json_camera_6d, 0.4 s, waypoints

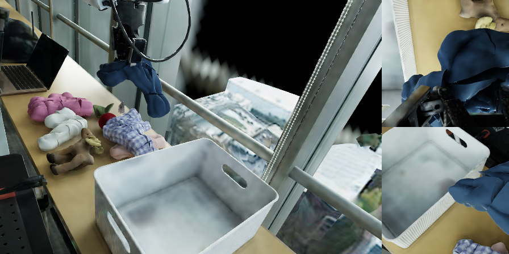R -173 -156 638, -19 85 49, -60 -49 63, 46. Camera 554, 22 -85 -48
{"arm": {"position": [-0.173, -0.156, 0.638], "rotation": [-0.775, 0.179, -0.607, -0.604, -0.491, 0.627], "gripper": 0.046}}

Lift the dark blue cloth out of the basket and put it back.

{"arm": {"position": [-0.027, -0.092, 0.584], "rotation": [-0.748, 0.165, -0.643, -0.622, -0.510, 0.594], "gripper": 0.006}}
